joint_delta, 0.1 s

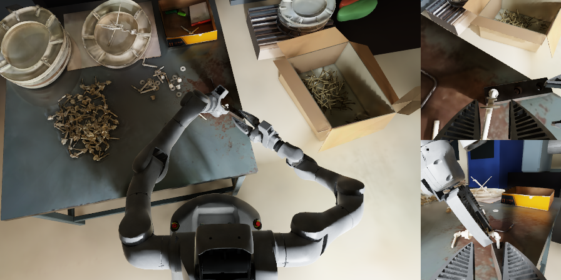R joints -5 -59 -98 -81 65 36 8, 604 -107 81, 70 68 -23, 70 -72 0, 42. L joints -2 10 49 -69 -25 69 -20, 659 -42 66, 35 -36 -87, -72 -69 0, 42. Camera 4 30 1389, 34 0 -94, -2 -100 0

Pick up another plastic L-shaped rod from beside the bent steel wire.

R500500500500500500500501 L498501500499498503499501
